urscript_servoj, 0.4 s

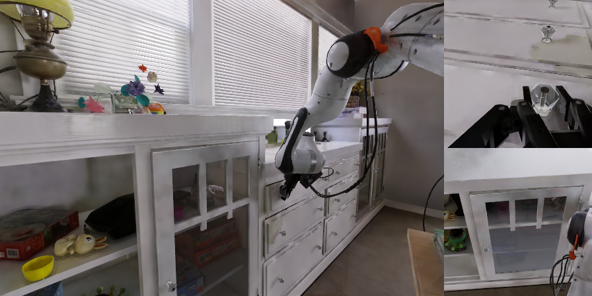R joints -35 54 -3 -102 14 182 -39, 563 -459 -383, 32 -28 -90, 20 95 -23, 32. Camera 210 538 -28, 59 -80 -11, -81 -59 -1
servoj([-0.6035, 0.9449, -0.0457, -1.7803, 0.2391, 3.1748, -0.6881])
rq_move(160)

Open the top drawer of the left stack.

servoj([-0.6519, 0.8926, -0.0158, -1.9008, 0.2295, 3.2363, -0.7183])
rq_move(255)
